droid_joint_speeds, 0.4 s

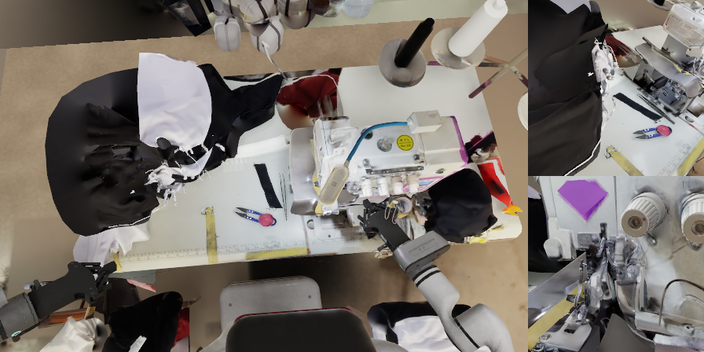R joints -32 85 -125 -105 0 -9 26, 290 -249 85, 83 32 -47, 36 -93 0, 0. L joints 31 -72 66 94 58 90 -116, 188 312 216, 40 -69 -60, -68 -66 30, 0. Camera 179 14 874, 25 -2 -97, -8 -100 0

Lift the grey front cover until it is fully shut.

[-0.09, -0.02, 0.00, -0.02, -0.01, -0.06, -0.02, 1.00, 0.00, 0.00, 0.00, 0.00, 0.00, 0.00, 0.00, 1.00]
